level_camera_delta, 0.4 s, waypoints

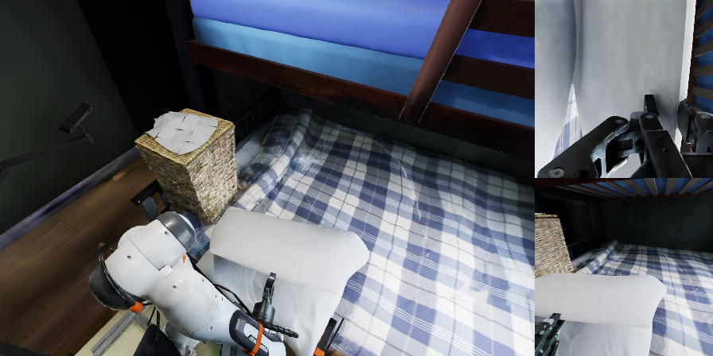R 21 938 385, 25 8 96, 2 -100 8, 22. Camera 1258, 0 72 69, 100 0 0

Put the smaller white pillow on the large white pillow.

R489561489490497503479
